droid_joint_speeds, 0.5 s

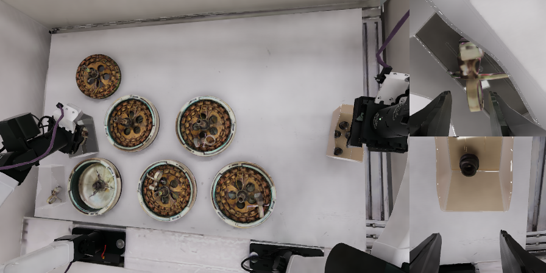R joints -25 117 106 -77 -1 -16, 327 -455 127, 2 0 -100, -15 -99 -1, 45. L joints 7 92 58 -28 2 37, 351 363 61, 47 2 -88, -44 -86 -25, 28. Camera 292 -197 698, 9 19 -98, 2 -98 -19

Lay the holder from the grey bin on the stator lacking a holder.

[0.00, 0.00, 0.00, 0.00, 0.00, 0.00, 0.49, 0.01, 0.00, -0.11, 0.12, 0.02, 0.01, 0.70]
